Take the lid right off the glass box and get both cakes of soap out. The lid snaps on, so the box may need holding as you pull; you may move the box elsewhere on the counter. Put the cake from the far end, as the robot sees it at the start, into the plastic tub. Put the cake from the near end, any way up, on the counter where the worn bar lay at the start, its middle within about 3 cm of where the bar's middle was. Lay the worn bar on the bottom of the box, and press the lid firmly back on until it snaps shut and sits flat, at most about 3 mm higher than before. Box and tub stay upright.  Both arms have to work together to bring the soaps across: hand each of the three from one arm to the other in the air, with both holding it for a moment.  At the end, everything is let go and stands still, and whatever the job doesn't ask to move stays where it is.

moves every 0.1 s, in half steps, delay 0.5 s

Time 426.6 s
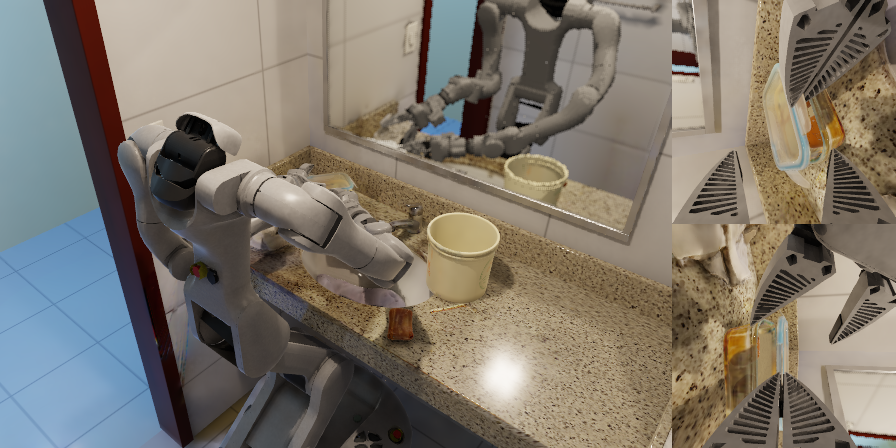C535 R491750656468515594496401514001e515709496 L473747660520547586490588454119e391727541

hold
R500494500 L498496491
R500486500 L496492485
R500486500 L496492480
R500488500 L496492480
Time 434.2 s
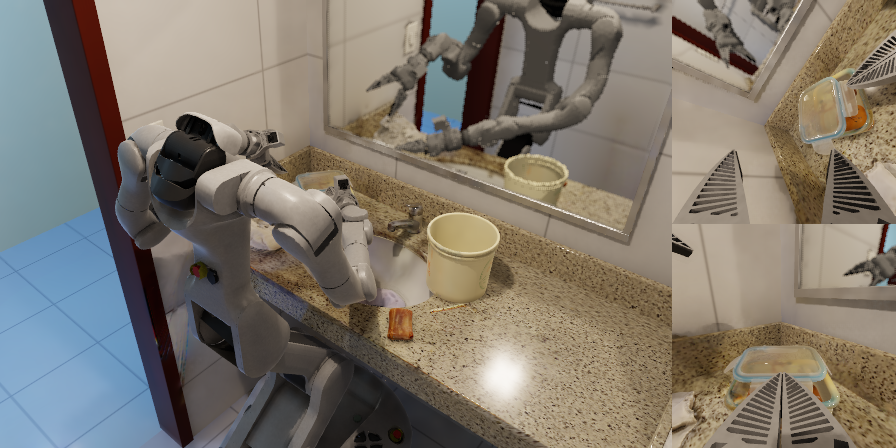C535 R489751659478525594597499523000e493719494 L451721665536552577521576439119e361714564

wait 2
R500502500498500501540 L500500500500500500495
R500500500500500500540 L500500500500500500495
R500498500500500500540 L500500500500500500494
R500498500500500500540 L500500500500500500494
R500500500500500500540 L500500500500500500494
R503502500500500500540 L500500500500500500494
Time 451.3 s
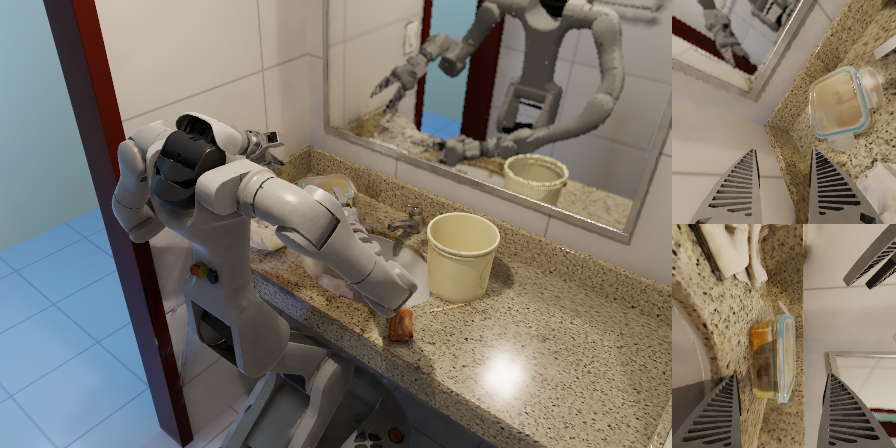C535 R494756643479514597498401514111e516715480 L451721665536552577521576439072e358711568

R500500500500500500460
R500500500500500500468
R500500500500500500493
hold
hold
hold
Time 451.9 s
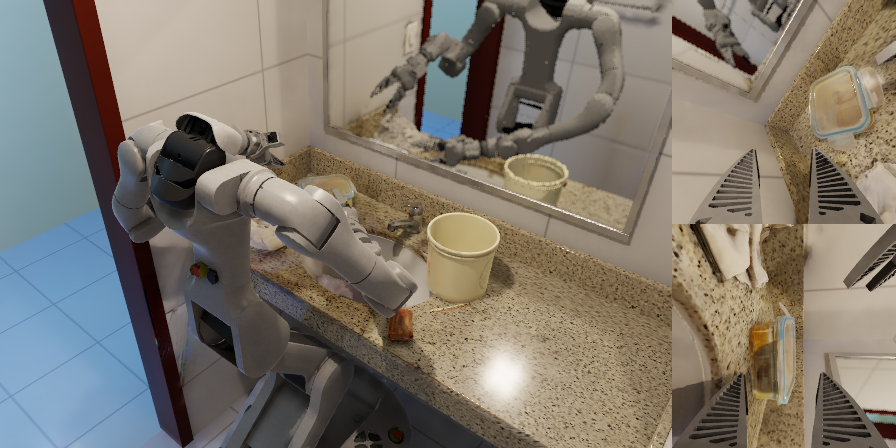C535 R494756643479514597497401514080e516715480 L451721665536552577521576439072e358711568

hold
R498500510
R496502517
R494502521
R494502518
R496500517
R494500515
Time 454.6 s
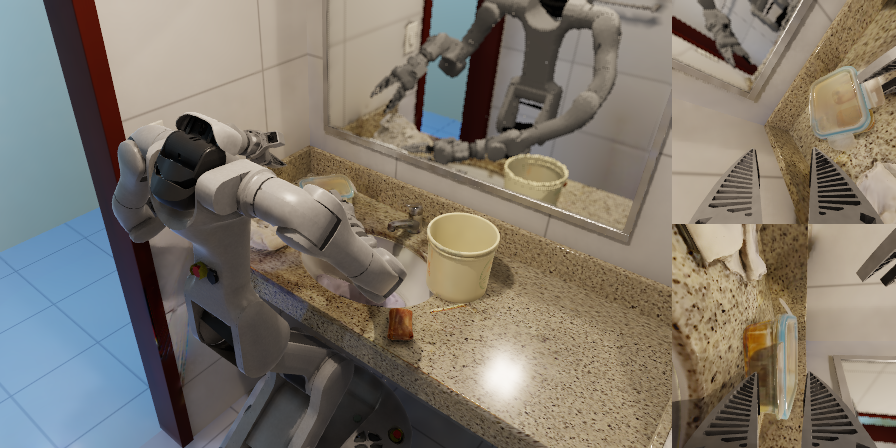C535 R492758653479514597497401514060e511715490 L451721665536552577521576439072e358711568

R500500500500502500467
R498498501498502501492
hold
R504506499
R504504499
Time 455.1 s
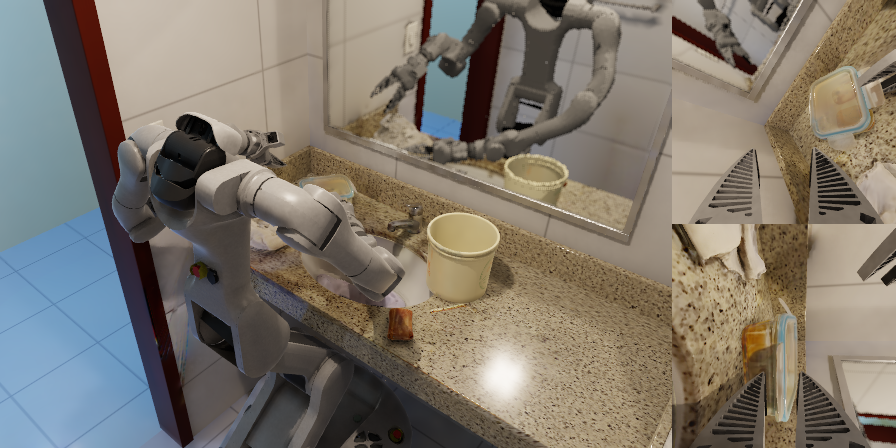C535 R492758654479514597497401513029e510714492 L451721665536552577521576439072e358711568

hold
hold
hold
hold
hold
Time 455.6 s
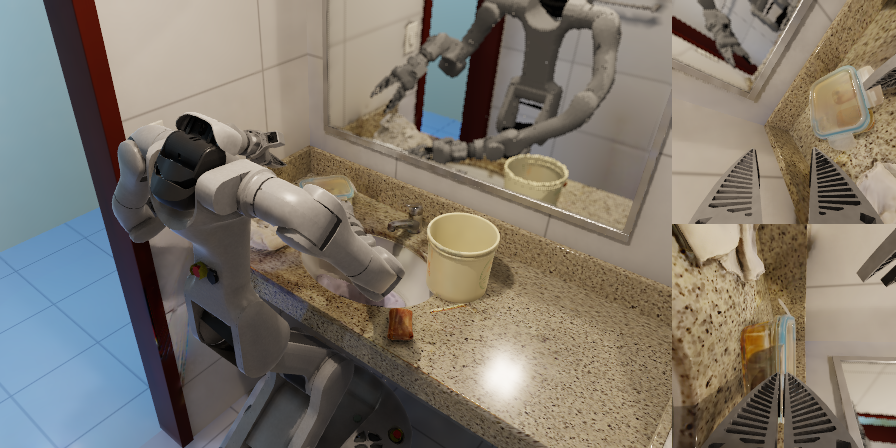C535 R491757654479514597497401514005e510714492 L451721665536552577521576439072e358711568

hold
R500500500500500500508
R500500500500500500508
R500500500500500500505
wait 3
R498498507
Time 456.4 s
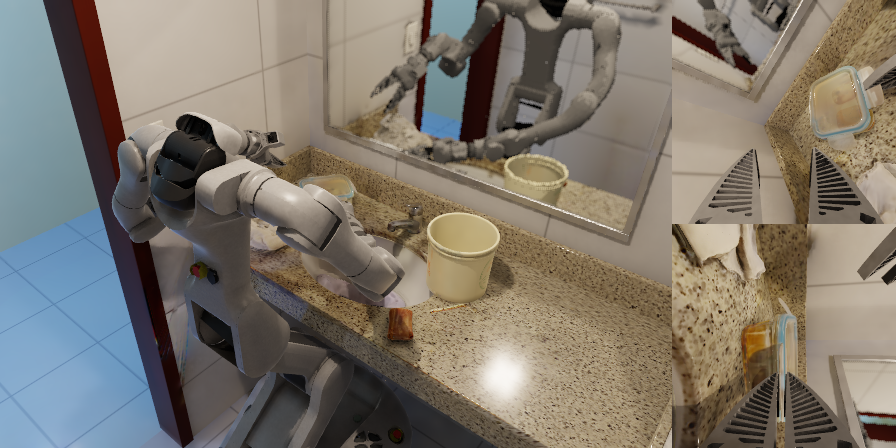C535 R491758654479514597497401514009e510715492 L451721665536552577521576439072e358711568

R496498514
R496496514
R495492509
R494490508502498499496
R495490507
R494492505502498499492
R494496502
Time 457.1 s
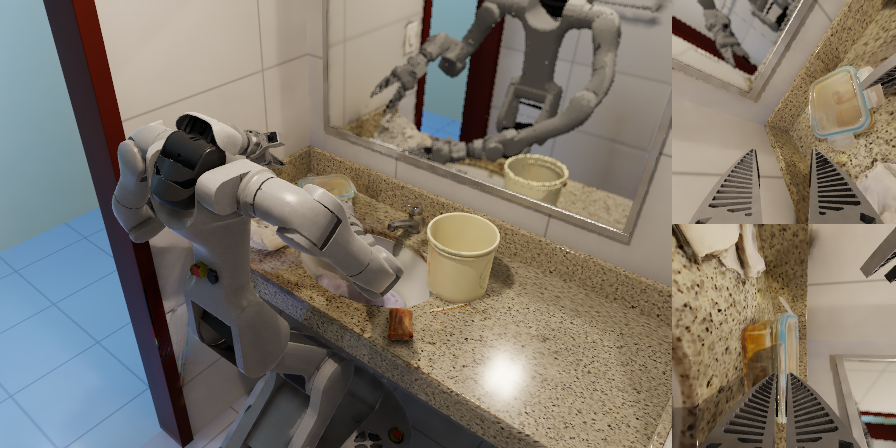C535 R491758655480515597497401514011e509714492 L451721665536552577521576439072e358711568

R494496502
R494496502
R493496501
R494486499
R494474499
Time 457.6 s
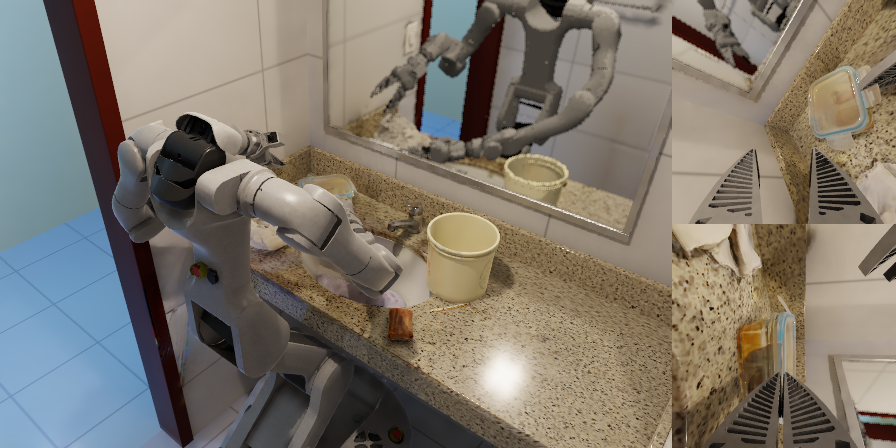C535 R491757657480514597497401514002e509714494 L451721665536552577521576439072e358711568

R503472500
R508476501
R508474501
R508470501
R510468502
R510468502
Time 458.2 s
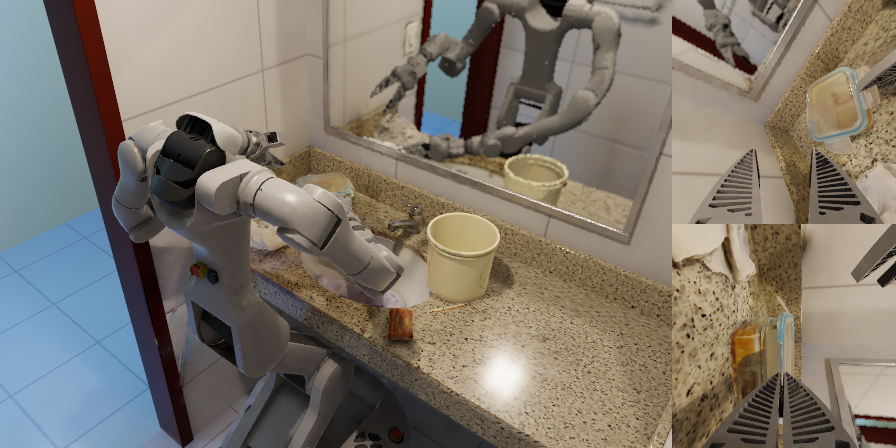C535 R489754657478514597497401514002e510714493 L451721665536552577521576439072e358711568

R508476501
R508476501
R508474501
R507468502
R507474502
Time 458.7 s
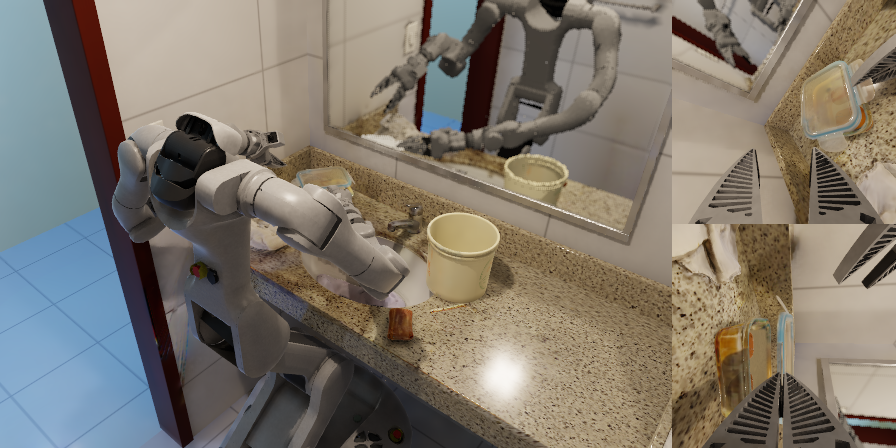C535 R490747657478514597496401514002e513713491 L451721665536552577521576439072e358711568

R510486502
R510494502
R507498502
R507498502
R507498502
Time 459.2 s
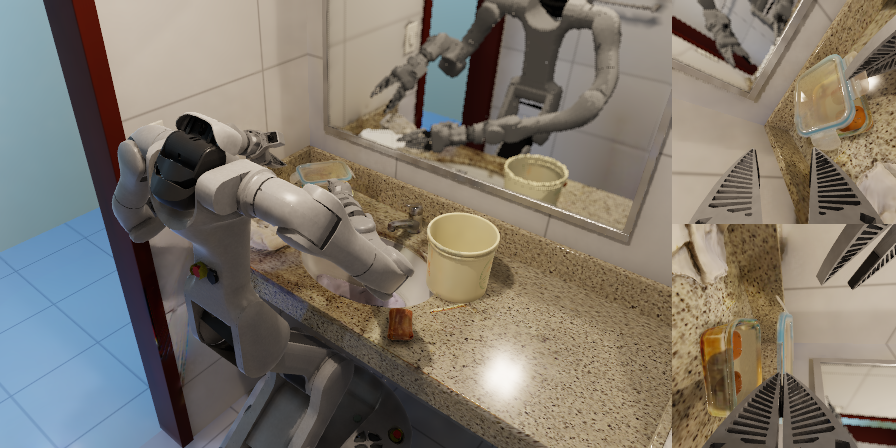C535 R489741656478514597496401514002e515713490 L451721665536552577521576439072e358711568

R507498502
R506498501
hold
hold
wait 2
R523506484500504503499e506504482
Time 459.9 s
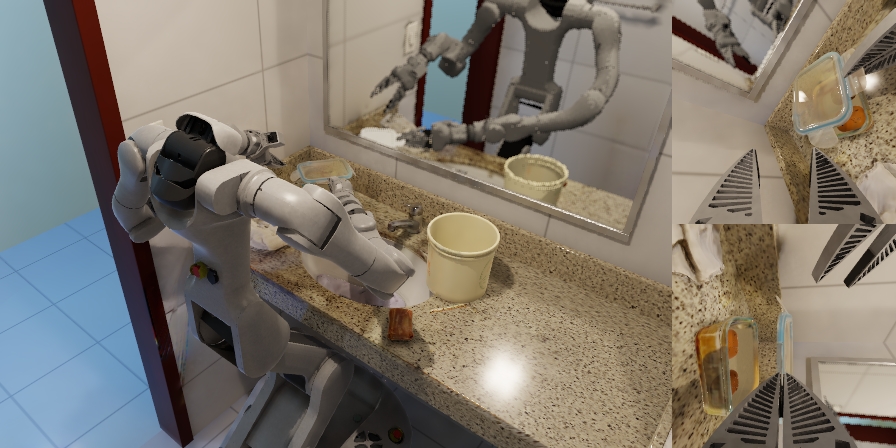C535 R490740657479514597497401514002e516712489 L451721665536552577521576439072e358711568

R579520442500514503499e516512435
R635536390500524503499e528514380
R652546355497528500499e531506349
R630540353497524497499e525494355
R578530391497514497499e515488396
R528522446496506498499e504492452
R504508483
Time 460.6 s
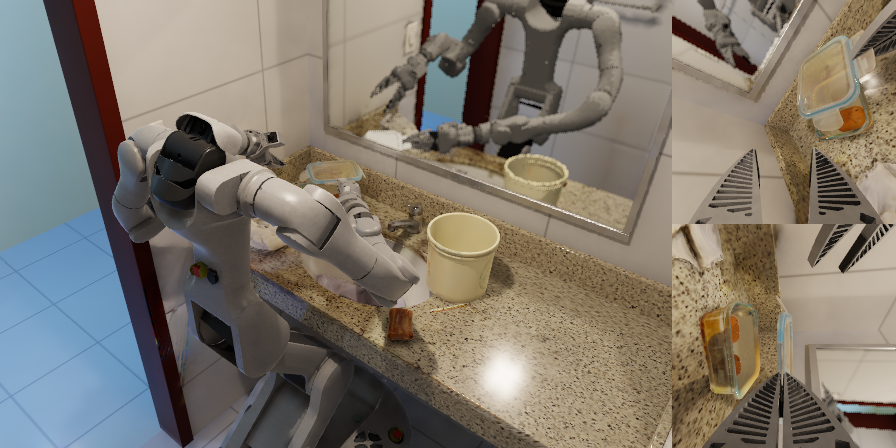C535 R501740650485513598499401513002e518713482 L451721665536552577521576439072e358711568

R497504497
R499504498
R499504498
hold
hold
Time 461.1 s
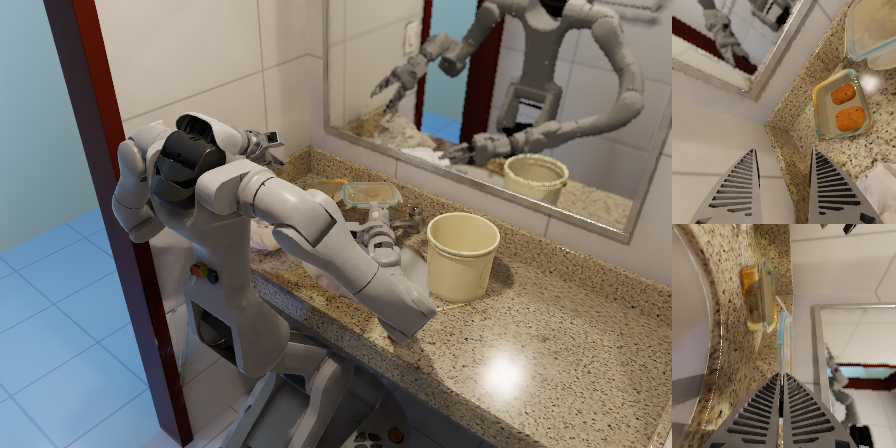C535 R524745627499514599499401514002e522712458 L451721665536552577521576439072e358711568

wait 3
R498512501
R498524501
R494530499
R492532499
R492520499
R490518501
R492524499
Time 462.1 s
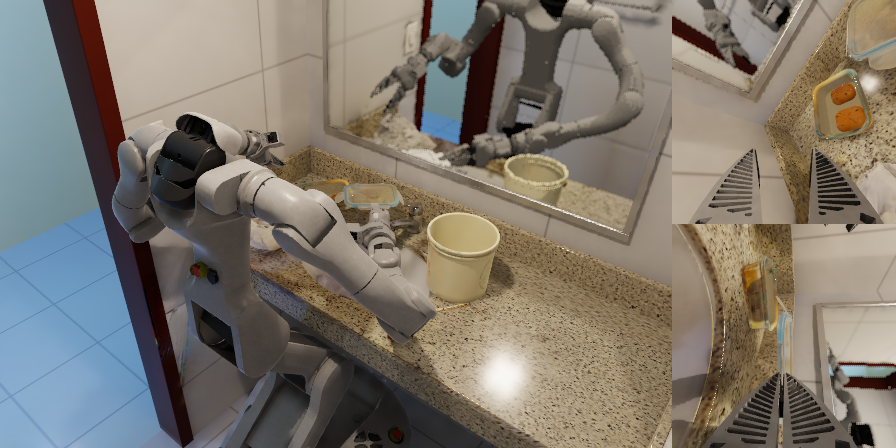C535 R524747626500514599499401514002e522713458 L451721665536552577521576439072e358711568

R492532499
R492532499
R490530501
R490526501
R490526501
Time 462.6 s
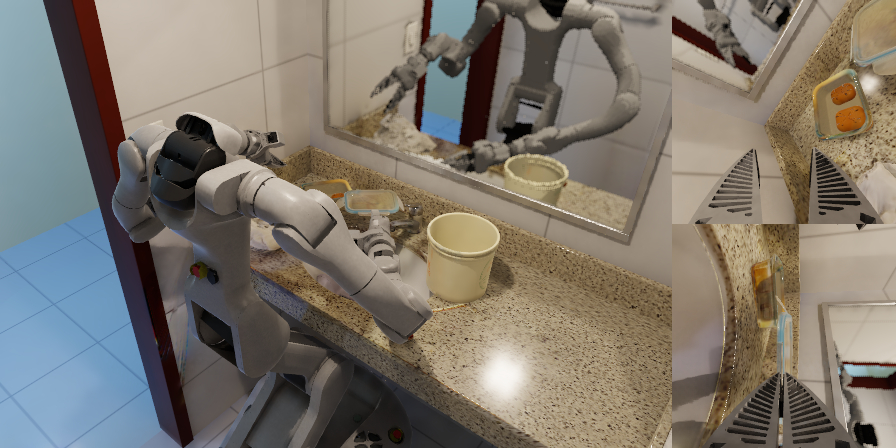C535 R525753626500514599499401514002e520714460 L451721665536552577521576439072e358711568

R491528502
R493530501
R493516501
R493514504
R493520504
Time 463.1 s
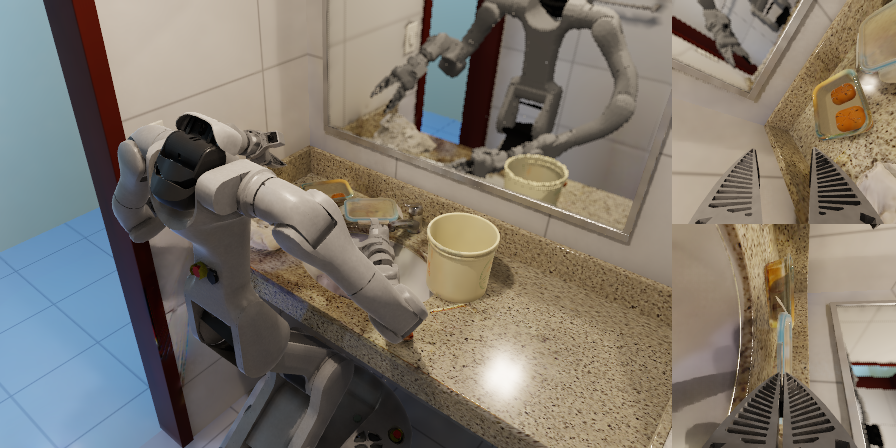C535 R525760626500514599499401514002e518716462 L451721665536552577521576439072e358711568

R491520502
R493520504
R494526502
R494522502
R491508502500498500527
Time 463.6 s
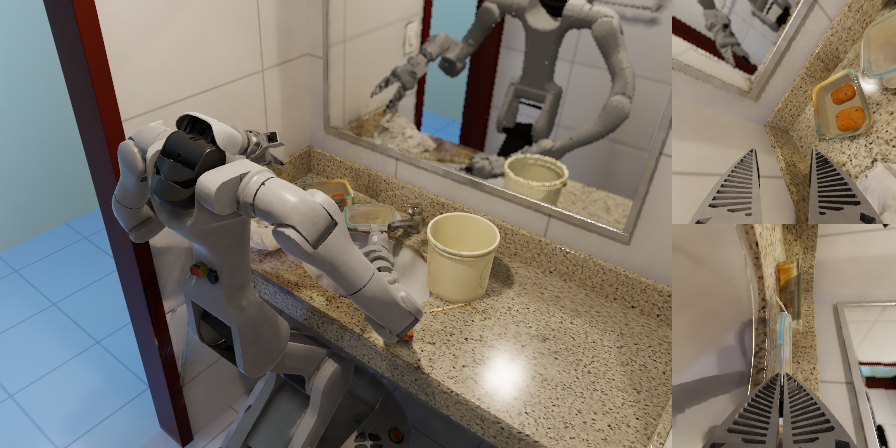C535 R524766626500515599500401515002e516717464 L451721665536552577521576439072e358711568

R491502502500498500527
R493502501500498500520
R493502501
R493498501
R493498501
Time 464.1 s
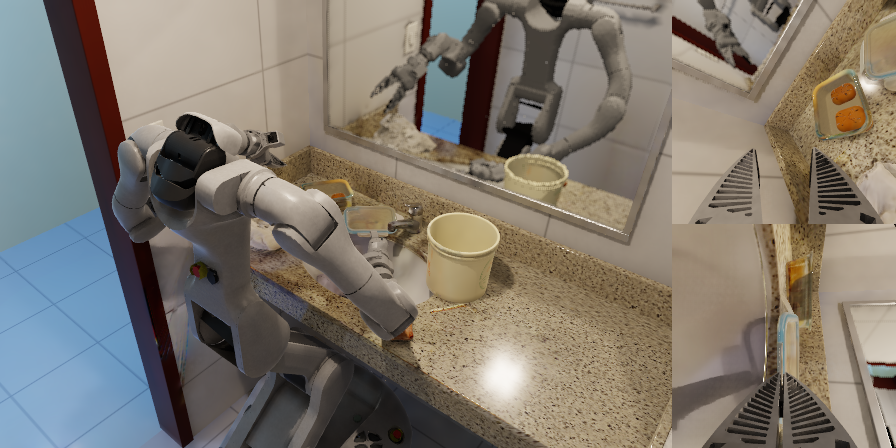C535 R524772626500514599500401514005e514718467 L451721665536552577521576439072e358711568

R496498501
R498498488
R499500477
R502504467
R506504469
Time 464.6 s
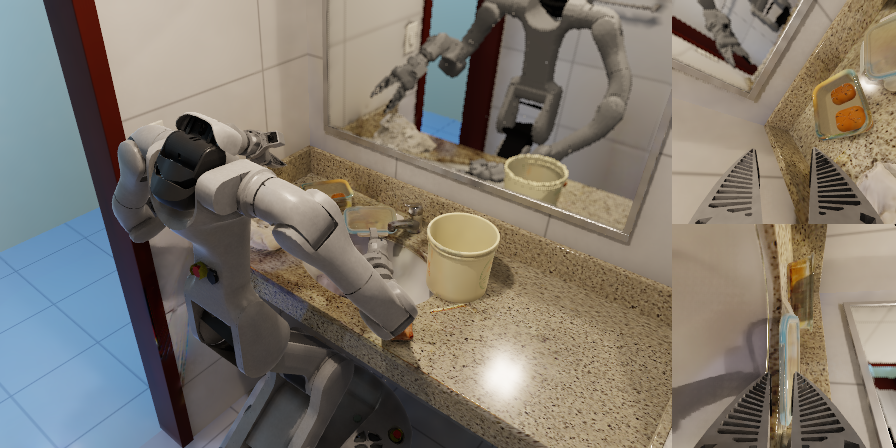C535 R524772626500514599500401514027e514718467 L451721665536552577521576439072e358711568

R508498472500502500533
R509492477500502500533
R508490478500502500519
R509492480
R509496482
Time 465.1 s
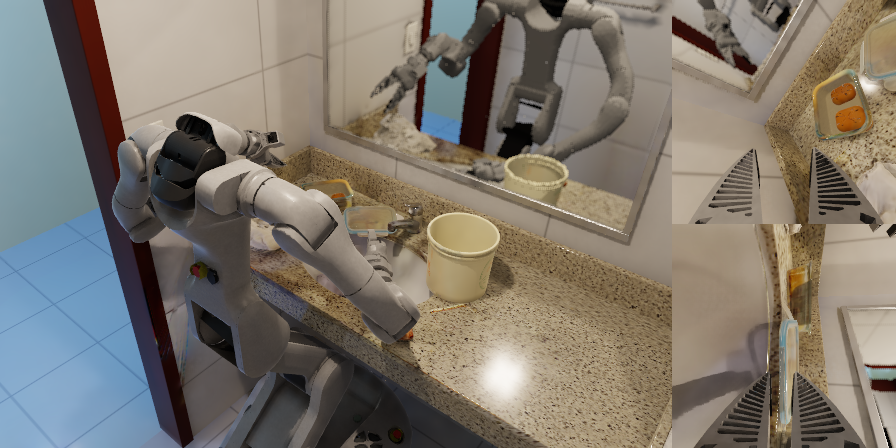C535 R522772622498514599500401514027e515718463 L451721665536552577521576439072e358711568

R510496484 Le491494502
R508498485 Le491494502
R509496490
R509494492
R511492494
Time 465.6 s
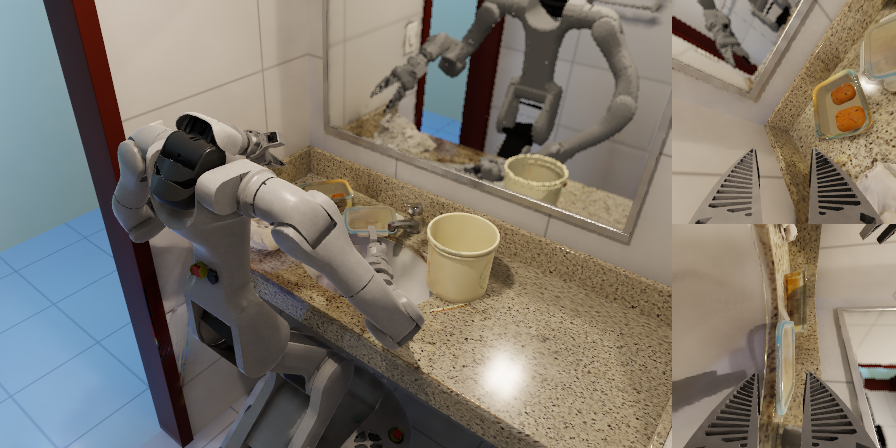C535 R522769617498513599499401513059e516716458 L451721665536552577521576439072e358711568

R511494494
R509496495
R509496495
R509498495
R510498497
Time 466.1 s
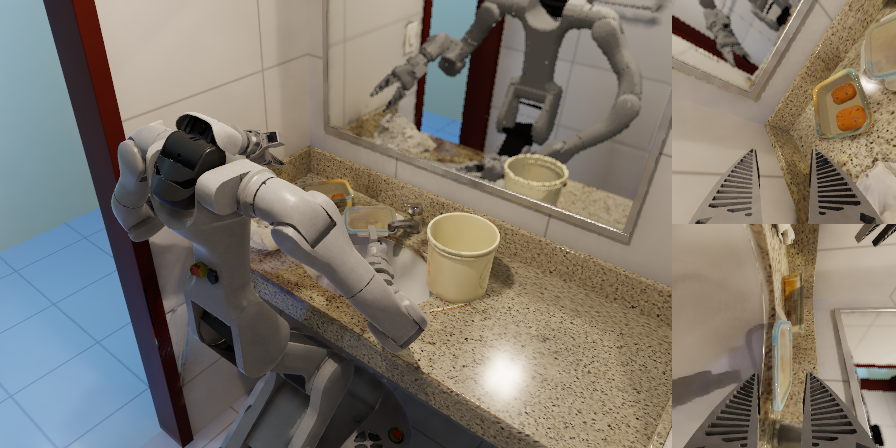C535 R522767615498513599499401513059e517715455 L451721666536552577521576439072e358710569

R510498497
R510496497
R509498495
R509498495
R509498495
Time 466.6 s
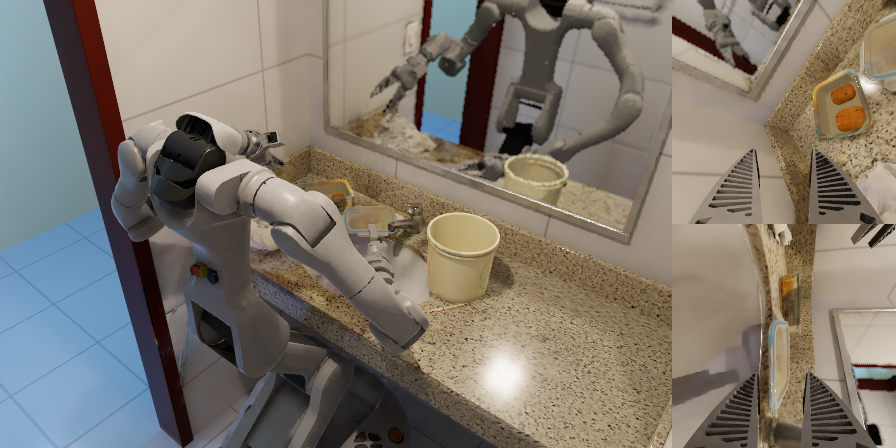C535 R522765614498513599499401513059e518715453 L451721665536552577521576439072e358710569

R510498497
R510498497
R510498497
R509498498
R509500498
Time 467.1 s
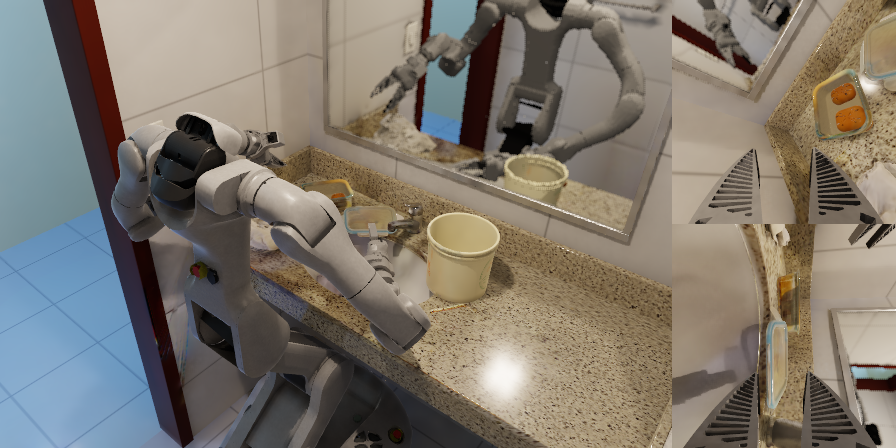C535 R522764614498513599499401513059e518714452 L451721665536552577521576439072e358710569

R509500498
R509502498
R509502498
R509504498
R509504498
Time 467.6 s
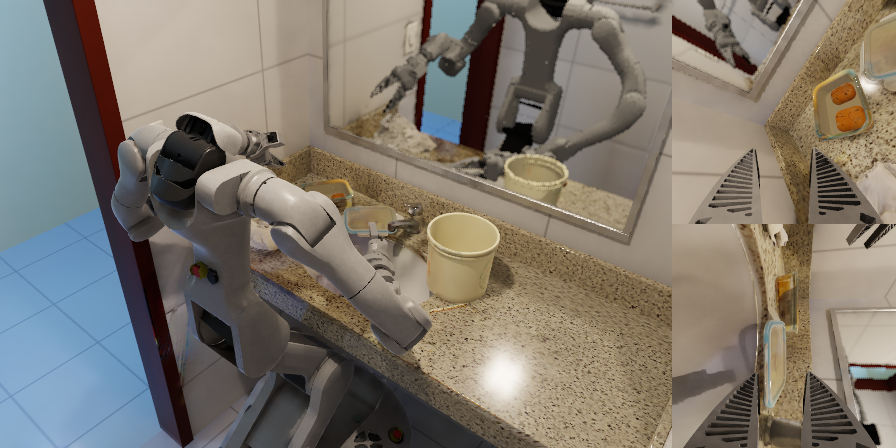C535 R523763614498513599499401513059e519714452 L451721665536552577521576439072e358710569

R506502498
R504502499
hold
hold
hold
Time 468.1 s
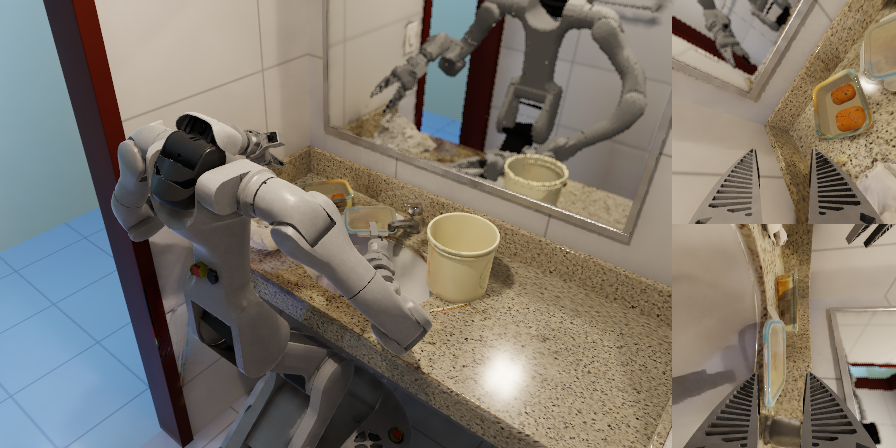C535 R523763613499514599499401514059e519714451 L451721665536552577521576439072e358710569

R503496503500498500500e504498502
R505482506497494500500e515490503
R506462513494486499500e529480504
R507436518493478498500e543470508
R502420512491472495500e552460509
R494404499488468489500e558450507
R487394485486464483500e561442504
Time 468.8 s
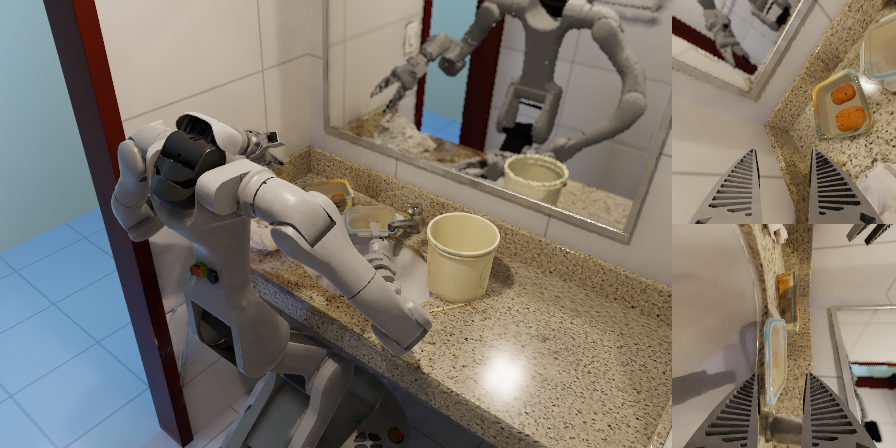C535 R524763613499515599500401515059e520713451 L451721665536552577521576439072e358710569

R483394464485460476500e559436503
R482398444486460470500e555432501
R485410429485460466500e550432497
R490426420485464463500e543434495
R501438416486468462500e536438493
